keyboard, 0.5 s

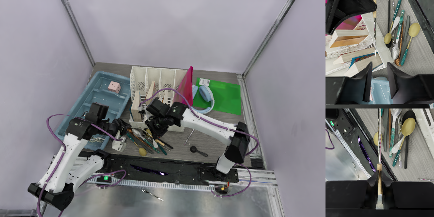R -29 788 311, -48 88 3, 59 30 75, 5. L -156 752 331, 74 66 10, -46 61 -65, 30. Camera 978, 1 86 51, 100 -2 0

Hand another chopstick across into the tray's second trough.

R> a11 r2 w4 q1 x5 L> w1
